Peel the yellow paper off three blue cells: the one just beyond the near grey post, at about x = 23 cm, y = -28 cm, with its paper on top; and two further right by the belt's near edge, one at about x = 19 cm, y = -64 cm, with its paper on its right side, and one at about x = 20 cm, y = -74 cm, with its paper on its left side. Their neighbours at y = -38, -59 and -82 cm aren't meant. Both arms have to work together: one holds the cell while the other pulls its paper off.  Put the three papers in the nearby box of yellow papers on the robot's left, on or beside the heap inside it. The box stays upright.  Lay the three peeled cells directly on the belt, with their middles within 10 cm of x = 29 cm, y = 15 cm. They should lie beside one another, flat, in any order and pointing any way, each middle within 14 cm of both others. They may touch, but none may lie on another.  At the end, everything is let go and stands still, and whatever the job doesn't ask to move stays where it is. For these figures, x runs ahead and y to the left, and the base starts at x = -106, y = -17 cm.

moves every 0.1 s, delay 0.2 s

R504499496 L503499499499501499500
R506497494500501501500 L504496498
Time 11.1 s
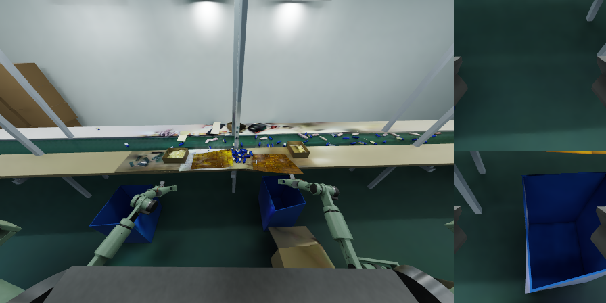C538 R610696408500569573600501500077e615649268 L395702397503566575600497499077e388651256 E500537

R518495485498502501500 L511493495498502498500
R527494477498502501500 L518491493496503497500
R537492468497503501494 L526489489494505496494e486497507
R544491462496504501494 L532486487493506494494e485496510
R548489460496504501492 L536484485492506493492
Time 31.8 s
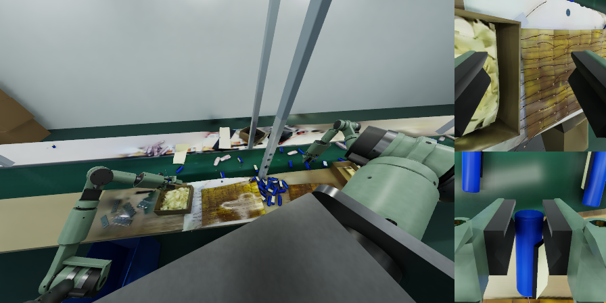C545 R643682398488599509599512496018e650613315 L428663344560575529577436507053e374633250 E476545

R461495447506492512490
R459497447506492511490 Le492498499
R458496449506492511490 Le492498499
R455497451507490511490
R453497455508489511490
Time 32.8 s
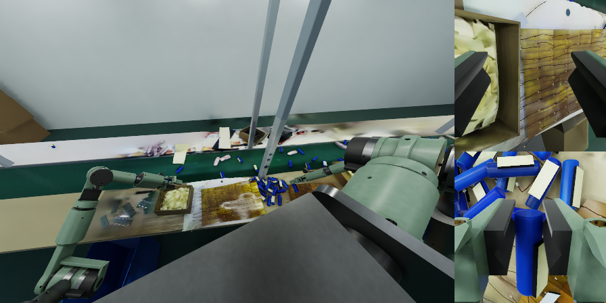C545 R594677353445581521578541547018e637623261 L428663344560575529577436507053e372632250 E476545

R435499486517477506490
R435498489519476503490
R435498490519476501490
R434498491520476498490
R434498493521476496490
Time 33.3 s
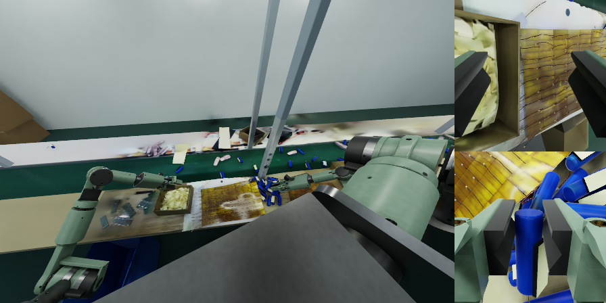C545 R560677346430569517544524586018e625628256 L428663344560575529577436507053e371632250 E476545

R435497494522476493490 Le495498499
R435496495523476491490 Le494498499
R435496495524476490490 L502499501
R436496496523476490490 L505498501
R440495497523475490490 L510495502500502501500
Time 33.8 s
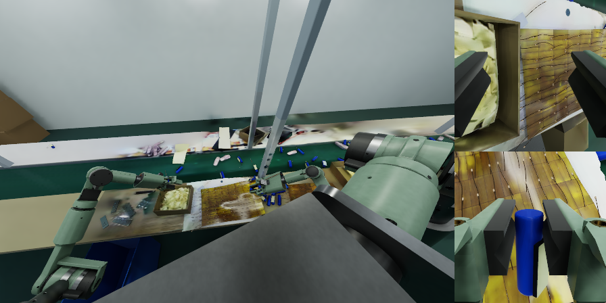C545 R526676343433573515501481598018e615636266 L428663344560575529577436507053e371632251 E476545

R442494498523474489490 L515492503500504501500
R446494498521473488490 L522489504500505502500
R449493499521473488490 L526487505500505502500
R454493501520472487490 L532483506500506503500
R457492500520471486490 L535481507500507503500
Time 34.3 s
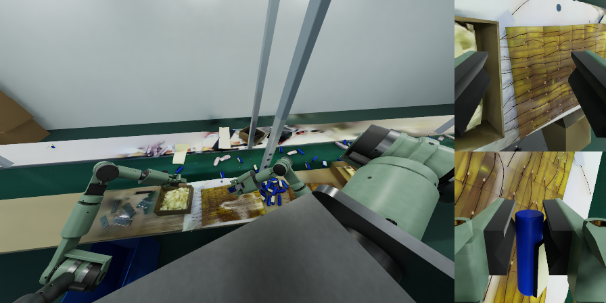C545 R496673341443581515450451572018e598643290 L437658345560576525578438502053e374629258 E476545

R460491502519471486490 L535482508500507503500e508481530
R462491502518472486490 L533485507500507503500e506480528
R467491503517475487490 L528492506500505503492
R471492502515477488490 L524499506500503502492
R476494501511482491490 L519506505500502501489
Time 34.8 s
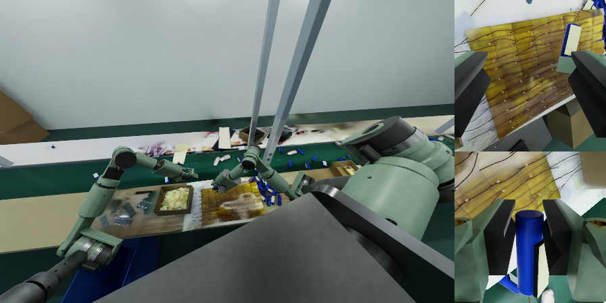C545 R477670342458589517413455519018e576641317 L454651348558580518582443493051e380622270 E476545

R481495501509486493490 L515509504500502500495e497494505
R488496500506491495490 L511510503500501500493e492495503
R492497500504495497490 L507510503500500500495
R497499500502497499490 L505508502
L503505501
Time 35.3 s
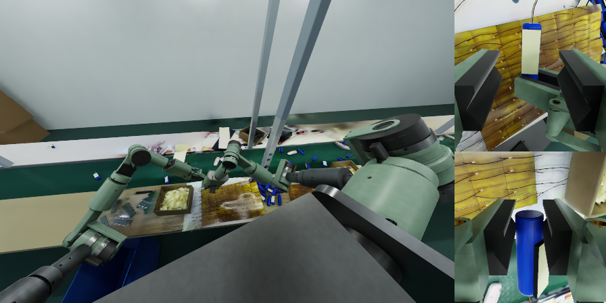C545 R469668342465591521406466492018e563635327 L461655350557580517582443491037e382619273 E476545

L501503500e491496502
L501501500e491496502
hold
hold
hold
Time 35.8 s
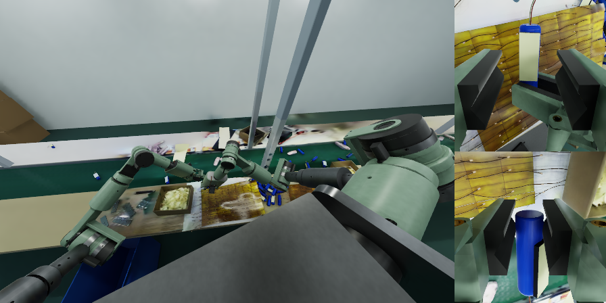C545 R468668342465591521406466491018e562635328 L462657350557580516582443491036e381618274 E476545

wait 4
L502505501501500503495
L505509502502501505495
L508512503502501505494
L509513504501501505500e502494506
L508511503e497493506
L506507502
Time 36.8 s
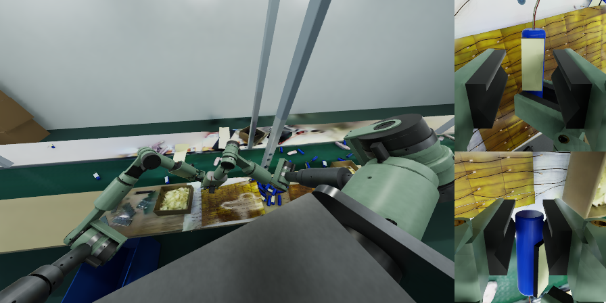C545 R468668342465591521406466491018e562635328 L465662351552584518586449489030e383618275 E476545

L503504500500500500495
L501501500500500500495
L500500500500500500494
L500500500500500500494
L500500500500500500495
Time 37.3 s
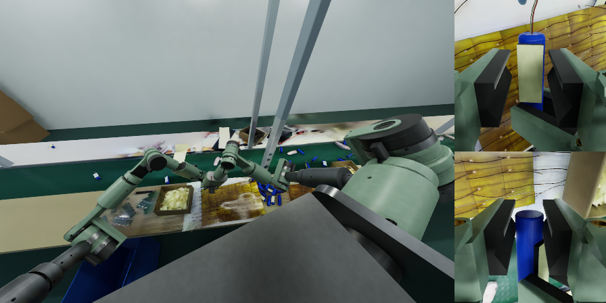C545 R468668342465591521406466491018e562635328 L466663352551584518586450489025e383616276 E476545

L500500500500500500494
L500500500500500500494
L500500500500500500495
L500500500500500500494
L500500500500500500495
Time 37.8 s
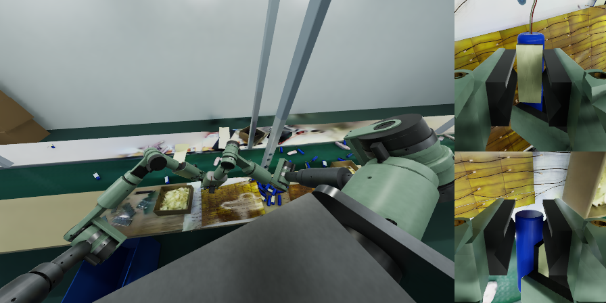C545 R468668342465591521407466491018e562635328 L467663352551584518586450489017e383616276 E476545

L500500500500500500495
L497497501500500500507
L495495501
L495496501
L495497501e487493503
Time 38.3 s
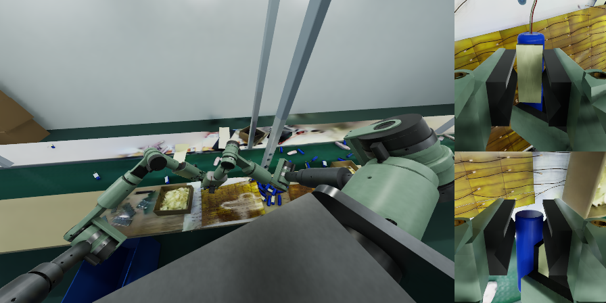C545 R468668342464591521407465490018e562635328 L466663352551584518586450489017e382616276 E476545

L496497501e486492504
L495497502
L496497502
L496497501
L495497502
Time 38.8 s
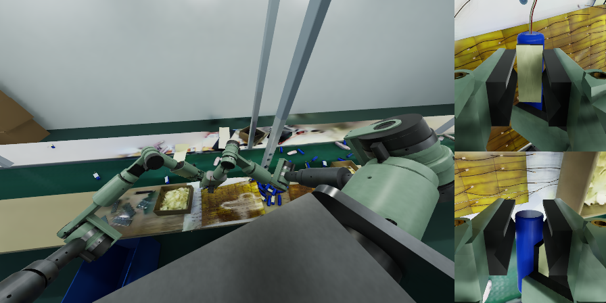C545 R466667342462590521407464489018e561635328 L465662352552584517586450489017e378613278 E476545

L496496502
R502501500 L496496502e491495502
R502502500 L495497502e490494502
R503502500 L494496503
R504502499 L495496503
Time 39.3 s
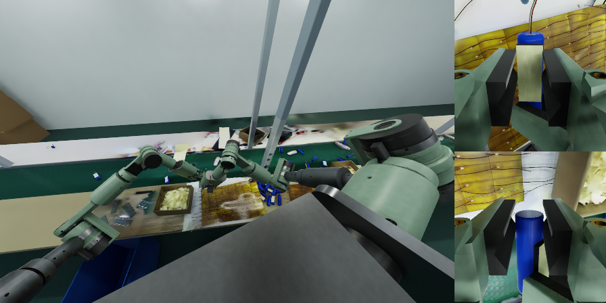C545 R465666342461590521408463487018e561634328 L463660352552584517586449489017e377612278 E476545

R504502500499502499490 L495496502
R503502500499503499490 L495497502
R503502499498503499490 L495497503
R504503499498502499490 L496497503
L499498501
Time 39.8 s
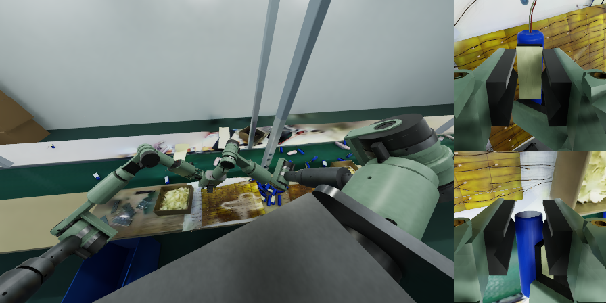C545 R468668342465591521406466492018e561634328 L461658354551584518586450489016e375611279 E476545

hold
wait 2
L496496498
L492492497
R500503504500501500490 L480489492500499500500
R499506508 L470486488500498501500
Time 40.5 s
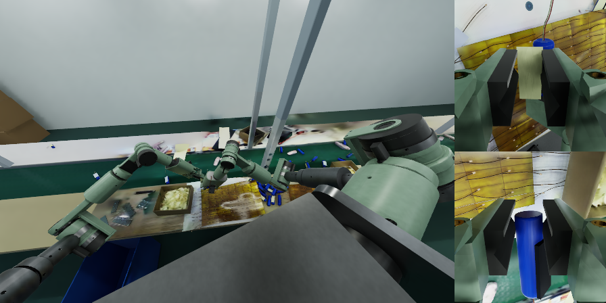C545 R468668342465591521406466491018e562635328 L459657353551584518586450489016e372611278 E476545

R498514517500503500490 L457496483499495502500
R497520525500505501490 L448505478498493503500
R490525535499509501490 L444518475496491504500
R483527541499511501490 L445525476496490504500
R472522543499513502490 L454530480497492503500
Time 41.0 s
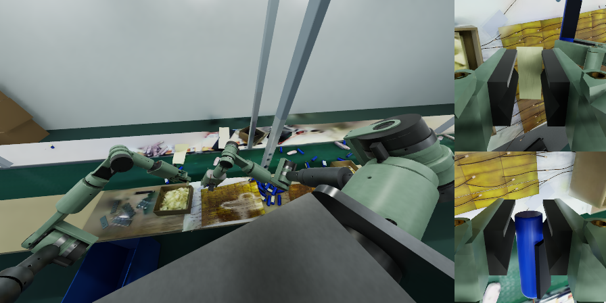C545 R465679355466591523406465501018e560634329 L434657343545587521589454500016e358614267 E476545

R463518543499515503490 L464530484498494503500e488516468
R458515542499516503490 L474532488499496502500e495515473
R458514541499516503490 L481533492499497501500
R462514536499512502490 L487531495
R468517532499509502490 L492528497
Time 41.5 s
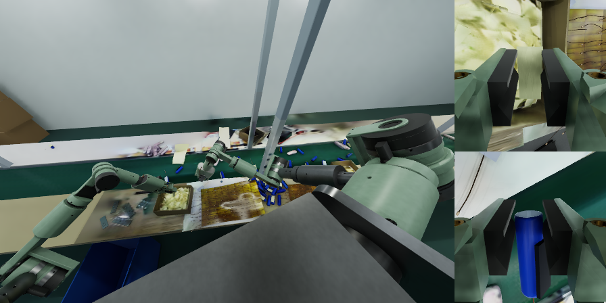C545 R449688376469590530411461525018e549628331 L419672337540589522590457509016e351620255 E476545

R475521525500505501490 L495520499
R480525520 L497512499
R486522513 L499505500
R490517509
R495513504
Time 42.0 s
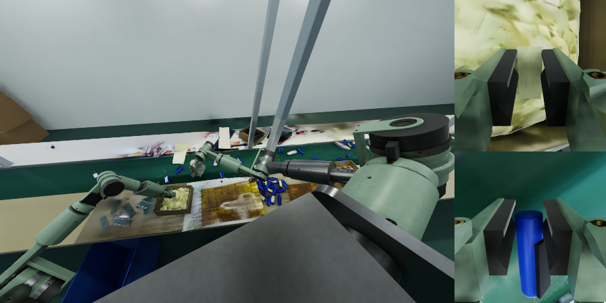C545 R437700389471590533414460533018e535619333 L416681337540589522590457510016e351623250 E476545

R498509502
R499504501500501500514 L500500500500500500518
R500501500500501500513 L500500500500500500518
R500500500500500500512 L500500500500500500514
R500500500500500500505
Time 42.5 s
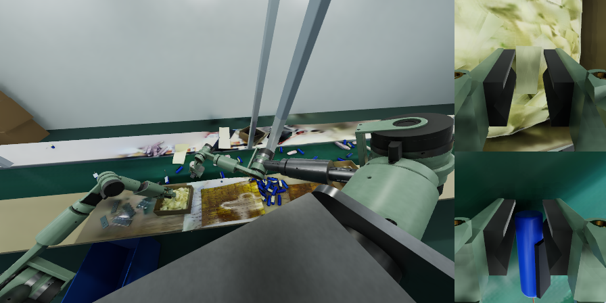C545 R436704390471590533414460533025e532617333 L416681337540589522590457510030e351623250 E476545

hold
hold
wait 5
R502494498 L500495500
R503489496 L500490500
R508478491500500501500 L501480500500500499500
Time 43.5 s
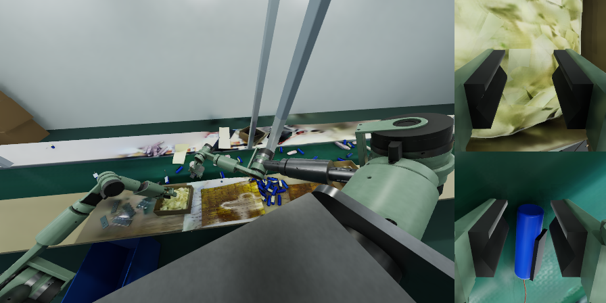C545 R435702390470590533414460533029e534619333 L416681336540589522590458510032e351622250 E476545

R515471485 L502471500501500498500
R526472478498500503500 L507467502503499492500
R533474472496500505500 L512467503504498488500
R544481466495501507509 L513473502504498487500
R549483462494501509509 L513479502505499487500
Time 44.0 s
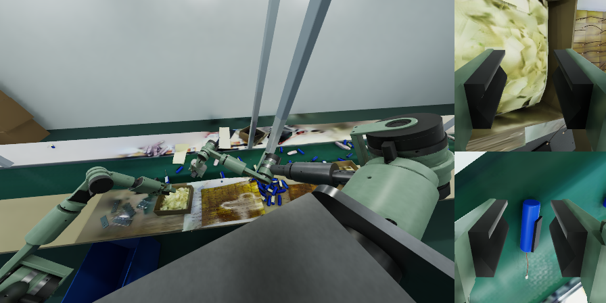C545 R444688379466589530416457533029e547627330 L420666337548584525585448509032e349621250 E476545

R554486460493500509511e568527484 L509488501503499491500
R554484461494500509507e568521483 L506493500501499494500
R554486462493503510508 L503496500501499497500
R553487462491506510506
R554491465487513511505
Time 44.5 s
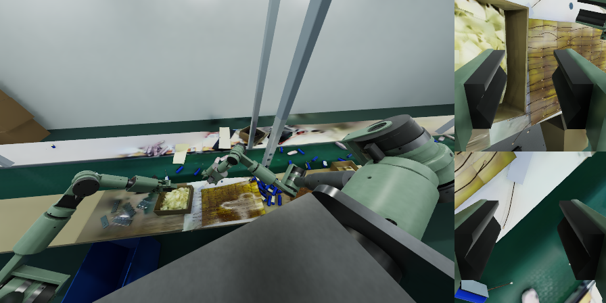C545 R470678359450584521426446541041e578639318 L424660338559575530576436508032e348624245 E476545

R554494468483519512500
R556498474480524512500
R558500478478527512500
R562502487477527511500
R565503494476525510500
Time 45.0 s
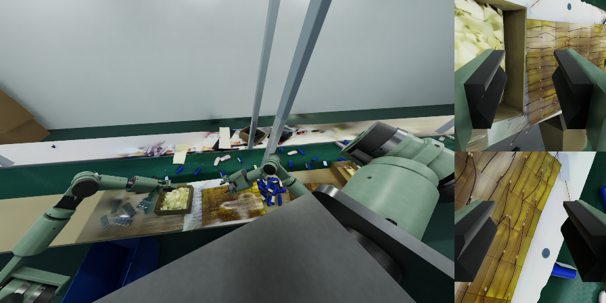C545 R497675343438577517461451578044e608641293 L424660338559574530576436508032e348624244 E476545

R567504501476525509500e551474460
R567504503475525509500
R568504504475524510500
R568504505476524510500
R568503506477525508500
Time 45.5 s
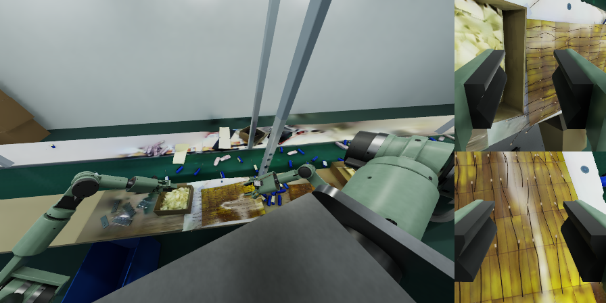C545 R531676343431571514510490599044e632630269 L424660338559574530576436508032e348624244 E476545

R568503506477525507500
R568503507478525504500
R567502509479525502500
R567501510480525498500
R567501511480525496500
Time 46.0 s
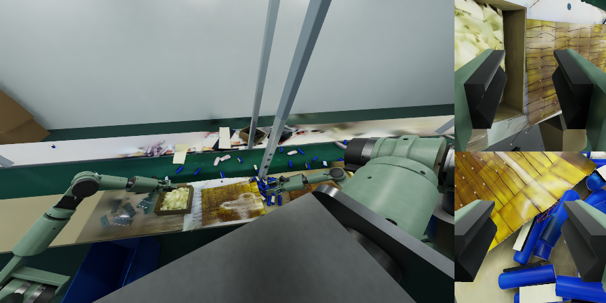C545 R566677347430569519552532579044e644617257 L424660338559574530576436508032e348624244 E476545

R566502514482523493500
R565502517484522492500
R563502521486519491500
R562503524487517490500
R559504530489514489500
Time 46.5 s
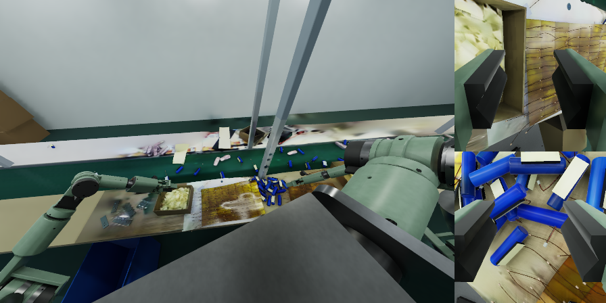C545 R601678354448583520583544535044e654608262 L424660338560574530576436508032e348624244 E476545

R557505534491512489500
R555505539493511489500
R554505541494509489500
R552505542494508489500
R553505543493509488500
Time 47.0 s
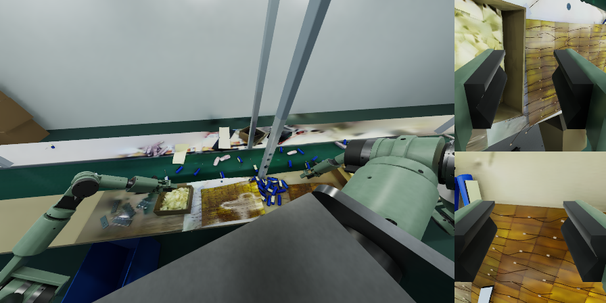C545 R632682371470594515595529508044e664603283 L424660338559574530576436508032e348624244 E476545

R548507544493508488500
R544509546494508489500
R534513544495507490500
R525515541495506491500
R514513535496504494500
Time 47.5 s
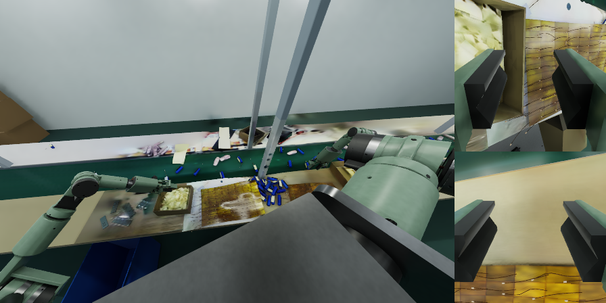C545 R657687393492599505599509491044e664599310 L424660338560574530576436508032e348624244 E476545

R508511531497503495500
R504509520498502497500
R502505513499501498500
R501502506
R500500503
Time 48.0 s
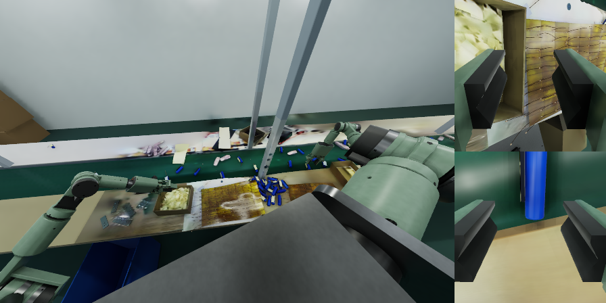C545 R662693405500600500599500485044e657601328 L424660337559574530576436508032e348624244 E476545

hold
hold
hold
R500504499
R500509498
R501517496500500500490
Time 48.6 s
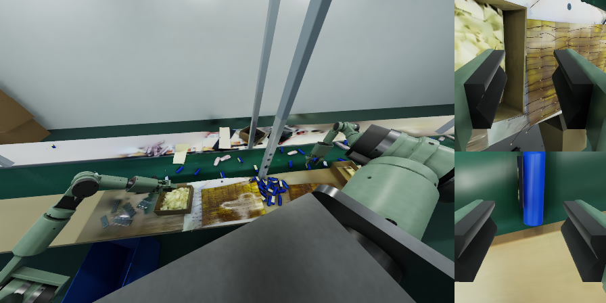C545 R662694406500600500599500485044e656601329 L424660338560574530576436508032e348624244 E476545

R501523495500500500490
R500522494500500500492
R499519495
R499513496
R499509497
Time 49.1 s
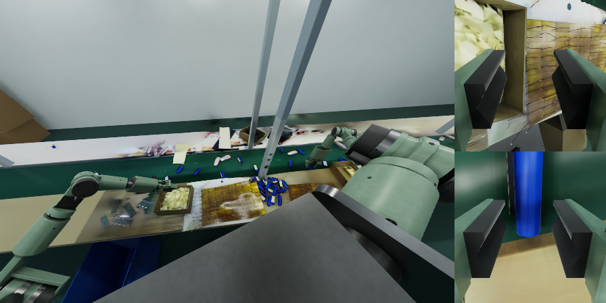C545 R663703404500600500599500485032e654604329 L424660338560574530576436508032e348624244 E476545

R499504498499500500486
R500501499499500500486
R500500500500500500490
hold
hold
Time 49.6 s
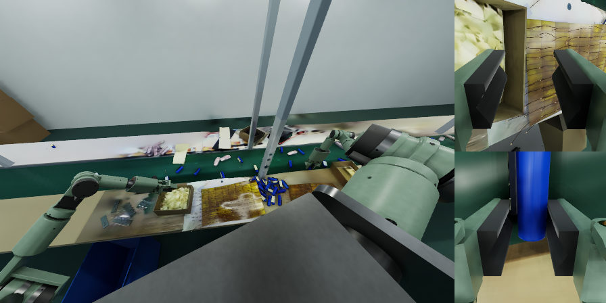C545 R662706403500600499599500485023e652605329 L424660338560574530576436508032e348624244 E476545

hold
R500497502500500500507
R499495504
R499497507
R499499510
R499500508
R499501505
R500501502500500500515
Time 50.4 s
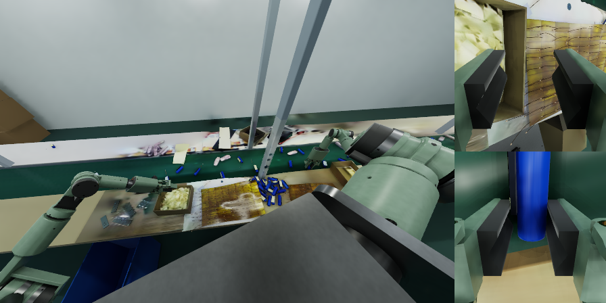C545 R661705406500600499599500485023e651605331 L424660338560574530576436508032e348624244 E476545

R500500501500500500515
R500500500500500500512
hold
hold
hold
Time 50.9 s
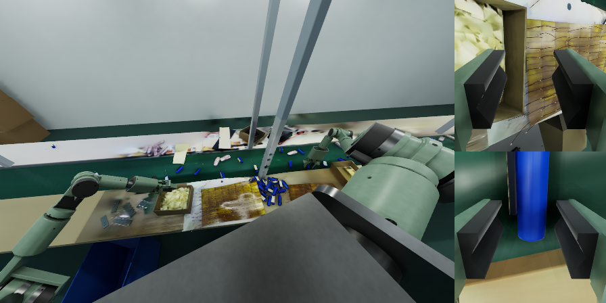C545 R661705407500600499599500485036e651605332 L424660338560574530576436508032e348624244 E476545

hold
R500500497
R500500493
R500501492
R500501493
R500500496
hold
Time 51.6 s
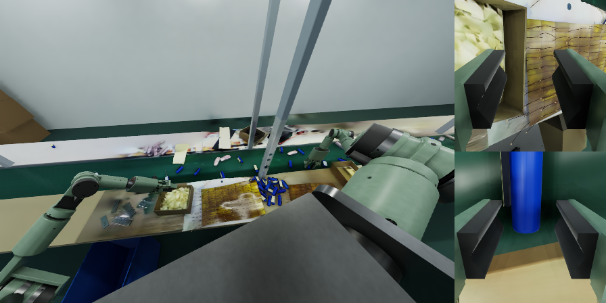C545 R662705405501600500599499485036e652605330 L424660338560574530576436508032e348624244 E476545

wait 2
R499501499
R497503499501501500500
R498502499501501500464
R500501499500500500464
R500500500500500500475
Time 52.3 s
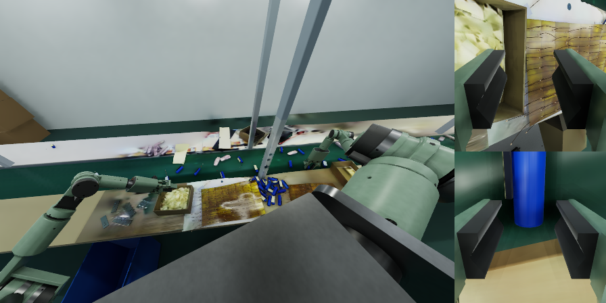C545 R661706404501600500599499484026e652606329 L424660338560574530576436508032e348624244 E476545

R500500500500500500483
R500500500500500500483
R500499500500500500483
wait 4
R500494500
R500488500
R500477498
R499469497
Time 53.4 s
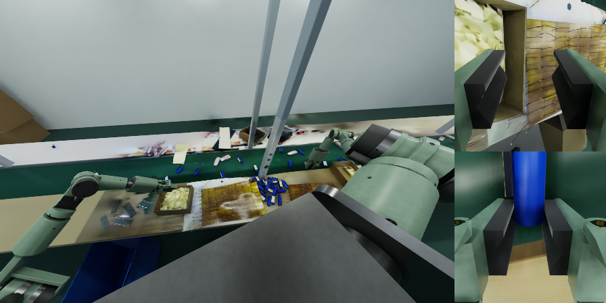C545 R661704403500600500599500484018e654605327 L424660338560574530576436508032e348624244 E476545

R497468491501499501490
R495470486502498503490
R490472469504496506490
R484472457506495508490
R475480448505495510490
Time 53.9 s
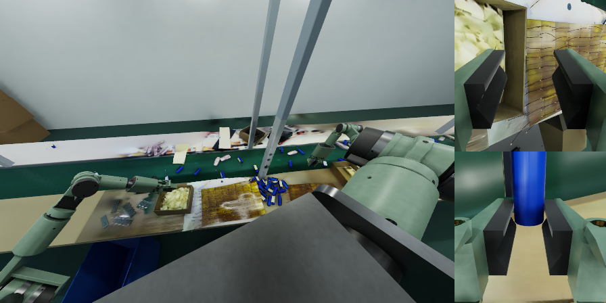C545 R657687398495600505599505488018e661601316 L424660338559574530576436508032e348624244 E476545

R466484449505495511490
R456491453505495512490
R449495458505496512490
R446496460505496513490
R446496460504496513490
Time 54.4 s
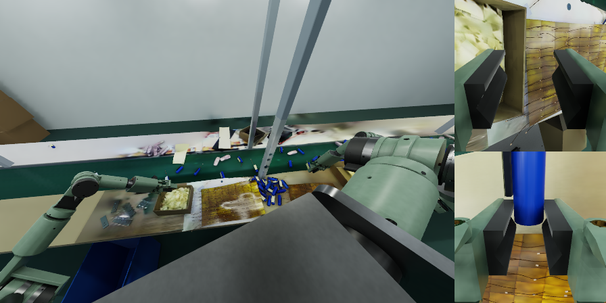C545 R636680374474596513597526499018e665601287 L424660338560574530576436508032e348624244 E476545

R444496462503497513490
R443497465503497513490
R442497470503498513490
R440497473502499513490
R437498478500499513490
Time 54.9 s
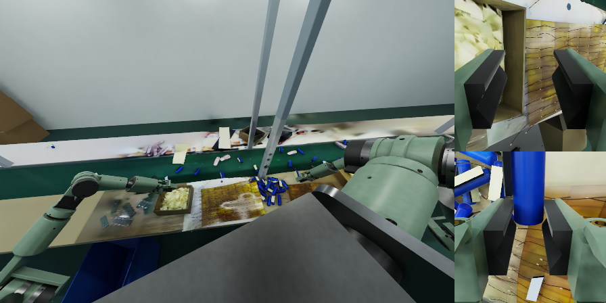C545 R603678355450585518587550507018e653611265 L424660338560574530576436508032e348624244 E476545

R435499482499499514490
R434499485499500513490e466525488
R434499487499500512490e464524489
R433498489499500510490
R433498490499500508490
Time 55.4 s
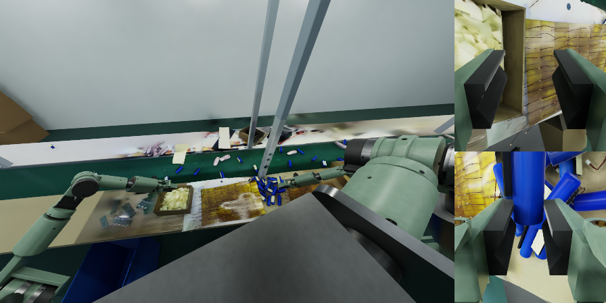C545 R569677347432571516573568507018e638621257 L424660338560574530576436508032e349624245 E476545

R432497492500500506490 L502499501500501500500
R432497493500500504490 L505499502500502500500
R433497493 L510497505500504499500
R433496494 L515495507500505498500
R433496495 L522493509499507498500
